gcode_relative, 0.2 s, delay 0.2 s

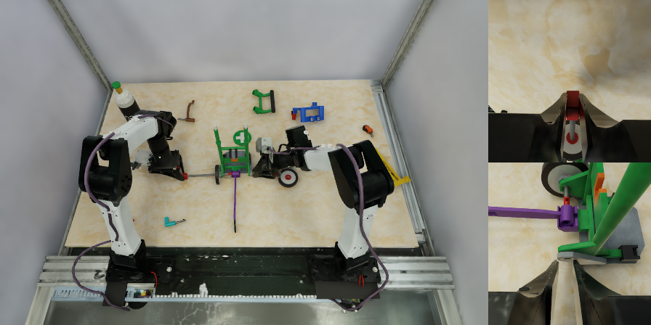R 313 -46 45, -3 93 -36, 100 3 -1, 15. L 303 214 35, -25 -1 -97, 97 4 -25, 14. Camera -158 -46 946, 49 4 -87, 1 -100 -4

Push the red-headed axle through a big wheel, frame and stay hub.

T1 G91 G1 X0.0 Y0.0 Z0.0 A0.0 B0.0 C0.0 S14.5
T2 G91 G1 X0.1 Y-10.2 Z0.9 A0.0 B0.0 C0.0 S0.0
